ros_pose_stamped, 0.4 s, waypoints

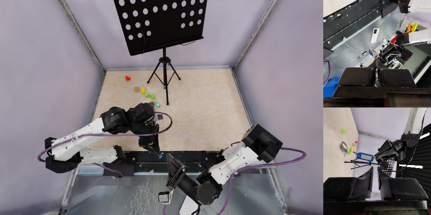R -27 13 268, 62 78 1, -19 14 97, 14. L -2 57 275, -29 -61 -74, -11 -74 66, 2. Camera -111 19 860, 48 3 -87, 0 -100 -4
right_pose: {position: {x: -0.0271, y: 0.0132, z: 0.2685}, orientation: {x: 0.150, y: 0.687, z: 0.640, w: 0.311}}
right_gripper: {position: 0.0138}
left_pose: {position: {x: -0.0021, y: 0.0574, z: 0.2746}, orientation: {x: 0.926, y: -0.105, z: -0.120, w: 0.343}}
left_gripper: {position: 0.0019}

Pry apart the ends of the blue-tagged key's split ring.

right_pose: {position: {x: -0.0248, y: 0.0126, z: 0.2686}, orientation: {x: 0.147, y: 0.688, z: 0.640, w: 0.310}}
right_gripper: {position: 0.0134}
left_pose: {position: {x: -0.0017, y: 0.0577, z: 0.2719}, orientation: {x: 0.905, y: -0.119, z: -0.111, w: 0.392}}
left_gripper: {position: 0.0000}
